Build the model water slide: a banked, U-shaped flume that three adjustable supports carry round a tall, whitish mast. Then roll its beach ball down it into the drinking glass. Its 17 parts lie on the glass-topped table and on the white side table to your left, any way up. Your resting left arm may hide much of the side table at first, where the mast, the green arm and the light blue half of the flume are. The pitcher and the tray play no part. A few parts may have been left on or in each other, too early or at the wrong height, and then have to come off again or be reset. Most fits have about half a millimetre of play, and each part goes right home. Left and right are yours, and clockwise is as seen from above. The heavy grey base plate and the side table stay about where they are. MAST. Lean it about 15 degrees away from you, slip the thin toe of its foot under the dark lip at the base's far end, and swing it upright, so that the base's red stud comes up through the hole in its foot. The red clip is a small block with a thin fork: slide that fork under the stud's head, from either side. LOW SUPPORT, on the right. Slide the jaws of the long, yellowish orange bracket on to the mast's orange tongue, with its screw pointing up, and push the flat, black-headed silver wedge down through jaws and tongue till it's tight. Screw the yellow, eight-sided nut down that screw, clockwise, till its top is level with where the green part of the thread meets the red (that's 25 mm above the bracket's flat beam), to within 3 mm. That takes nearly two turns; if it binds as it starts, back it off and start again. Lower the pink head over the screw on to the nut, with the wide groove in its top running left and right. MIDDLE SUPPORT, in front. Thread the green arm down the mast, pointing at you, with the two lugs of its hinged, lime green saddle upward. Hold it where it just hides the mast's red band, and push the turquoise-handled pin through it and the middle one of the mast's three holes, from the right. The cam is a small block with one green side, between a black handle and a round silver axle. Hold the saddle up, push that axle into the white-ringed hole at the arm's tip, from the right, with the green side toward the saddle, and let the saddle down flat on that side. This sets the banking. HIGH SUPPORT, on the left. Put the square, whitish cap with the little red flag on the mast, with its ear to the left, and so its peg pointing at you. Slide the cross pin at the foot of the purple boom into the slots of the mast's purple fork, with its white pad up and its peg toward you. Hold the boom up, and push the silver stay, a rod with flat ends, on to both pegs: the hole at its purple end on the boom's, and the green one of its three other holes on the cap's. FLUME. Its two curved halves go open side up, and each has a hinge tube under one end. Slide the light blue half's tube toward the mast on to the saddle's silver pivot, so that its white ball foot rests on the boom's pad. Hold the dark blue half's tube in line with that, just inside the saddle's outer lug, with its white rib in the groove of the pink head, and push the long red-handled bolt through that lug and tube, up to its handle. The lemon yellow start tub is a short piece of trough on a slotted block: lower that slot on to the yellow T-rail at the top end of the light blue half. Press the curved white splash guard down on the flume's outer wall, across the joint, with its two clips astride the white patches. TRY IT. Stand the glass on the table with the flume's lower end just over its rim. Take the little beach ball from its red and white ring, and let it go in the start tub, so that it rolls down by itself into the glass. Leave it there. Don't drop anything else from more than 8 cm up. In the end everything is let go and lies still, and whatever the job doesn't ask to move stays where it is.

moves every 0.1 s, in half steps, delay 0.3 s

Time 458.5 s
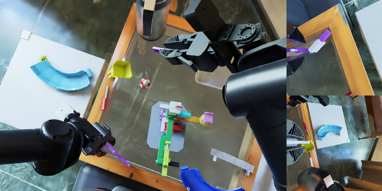C578 R511678316437573524548513587015e572644225 L468759261518597484567500574026e396644253

hold
L495500503
L495500503
L496500502
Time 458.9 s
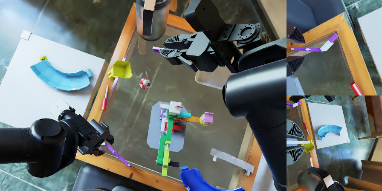C578 R511678316437573524548513587015e572644225 L468749261519597484567499574026e391640254

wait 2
L504500503e499500498
L513500504500498496500e504504494
L531498509497494490500e506512486
L543498509495492487500e510518477
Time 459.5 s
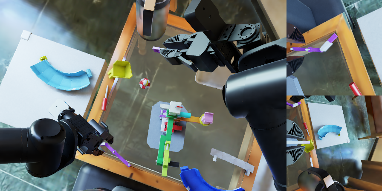C578 R511678316437573524548513587015e572644225 L468749262519597484567499574026e391640254

L550498515496488484500e515522468
L550498519495486482500e516524460
L546498524494482480500e518524452
L534502527494478480500e516524444
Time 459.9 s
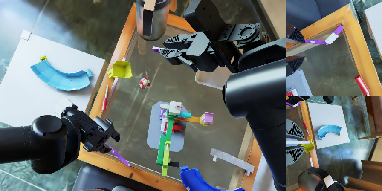C578 R511678316437573524548513587015e572644225 L475748264527595483564496577026e392642250

L518506527494474483500e517522437
L499510525494472483500e517518433
L480514522493470486500e514512427
L456522516490466489500e513508426
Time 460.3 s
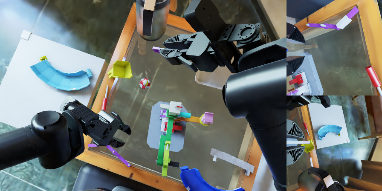C578 R511678316437573524548513587015e572644225 L484747269542589484552490585026e396647240

L439526504491466491500e513504424
L422530493490466494500e511498425
L412532482491466496500e510494427
L406532474490468498500e508490433
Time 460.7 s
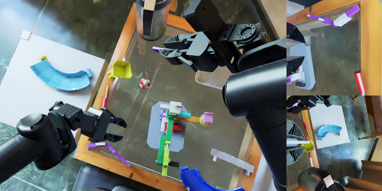C578 R511678316437573524548513587015e572644225 L480750273554584491532490594026e399650226

L405530464491472500500e507488440
L413524462492476502500e506486445
L424518462495480503500e506488454
L444512470496484502500e505490466
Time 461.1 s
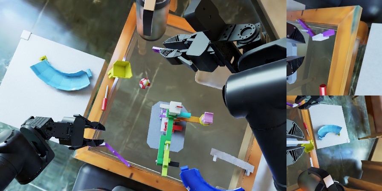C578 R511678316437573524548513587015e572644225 L462756270558582498510495599026e401648212

L467508479496490502500e503494480
L489504492e501498493
hold
hold
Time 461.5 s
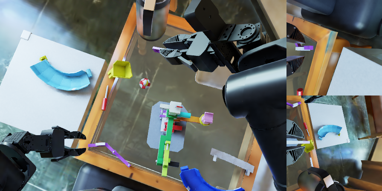C578 R511678316437573524548513587015e572644225 L448759263556583502497499600026e402646204

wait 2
L511512499
L518522500499498498500
L520524499
L515520499
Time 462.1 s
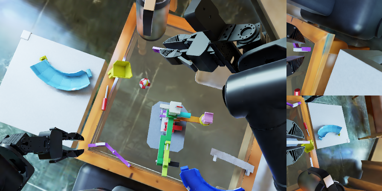C578 R511678316437573524548513587015e572644225 L448760263556583503496500600026e402646204

L513516498e491502518
L513514498e488500520
L508514498
L510512497
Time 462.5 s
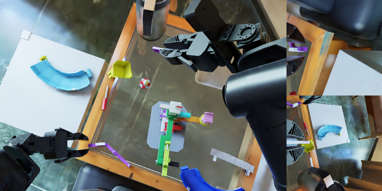C578 R511678316437573524548513587015e572644225 L451764263557582503494500600026e404648207

L509512500
L509510500
L506506499500500500474
L502502499500500500474e492498506
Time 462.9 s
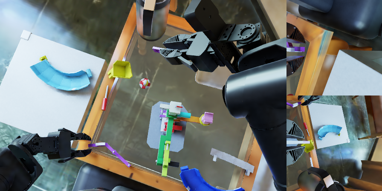C578 R511678316437573524548513587015e572644225 L452766263557582503495500600026e403649210

L501500497500500500483e489496505
L499500498498502501491
L502500499498500501491
L501500502500500500491
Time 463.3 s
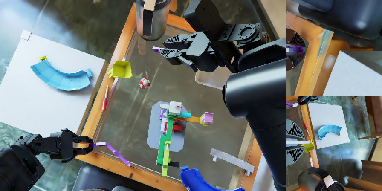C578 R511678316437573524548513587015e572644225 L453767263557582503494500600010e403649211

hold
hold
hold
hold
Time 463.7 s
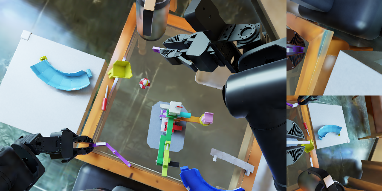C578 R511678316437573524548513587015e572644225 L454767263557582503495500600010e403649211

hold
L500472500
L501444502
L505442511515502499491
L510454520529504499491
L513466516533504499490
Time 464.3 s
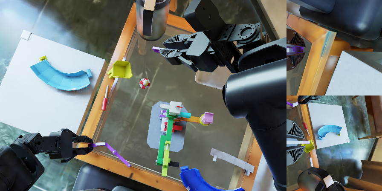C578 R511678316437573524548513587015e572644225 L454764263557582502495501600010e402648209

L515472520535504498490
L516474519533504499490e484486490
L519474519533506499490e484488495
L520476517535508498490
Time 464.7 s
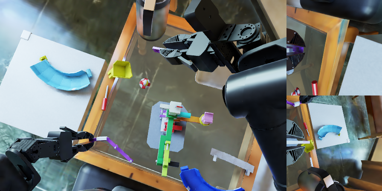C578 R511678316437573524548513587015e572644225 L456755268558580518497480598010e398644202

L520476517535506498490
L516478514533504499490
L517476516533504499490
L519478515533506499490
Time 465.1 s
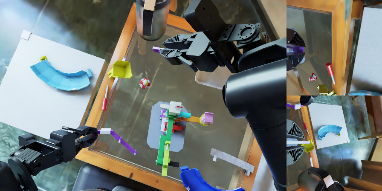C578 R511678316437573524548513587015e572644225 L460749273559572537500454589010e396642201

L520478517532506497490
L521476519534504496490
L520476521535504498490
L521478519533504499490
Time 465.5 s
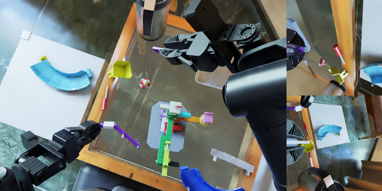C578 R511678316437573524548513587015e572644225 L463744278561559552502433574010e397641200

L518478522533504499490
L520478521535504498490
L518478522536504500490
L520478521533504499490e511516526
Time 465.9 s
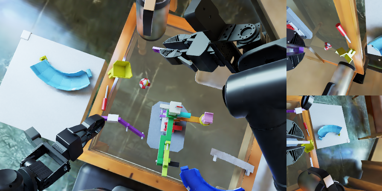C578 R511678316437573524548513587015e572644225 L467738283564543564503416554010e399643201

L521478523533504499490e511518530
L520478521536506500490
L520478521536506500491
L522484520531504500490
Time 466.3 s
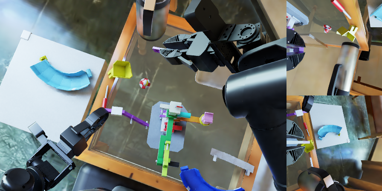C578 R511678316437573524548513587015e572644225 L470732288566524571502404529010e402647205

L522488520526504498490
L515496512517502498490
L512506505507500501490
L513512498
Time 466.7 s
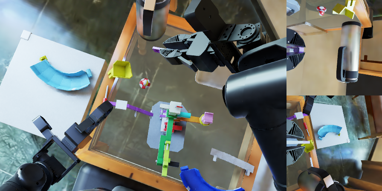C578 R511678316437573524548513587015e572644225 L474728292569505572502400505010e406650211

L513512498e504506516
L511512499e505506518
L513512495
L512512496
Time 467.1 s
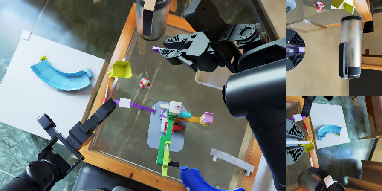C578 R511678316437573524548513587015e572644225 L476729293569501572502400499010e410653214

L510508497
L504502498
hold
hold
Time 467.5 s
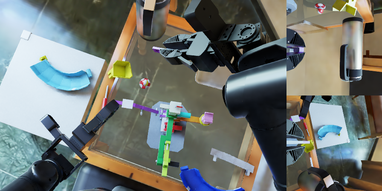C578 R511678316437573524548513587015e572644225 L478731293569501572502400499010e412654216

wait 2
L504504498
L508508498499500498490
L511506499
L511504499
L508502498
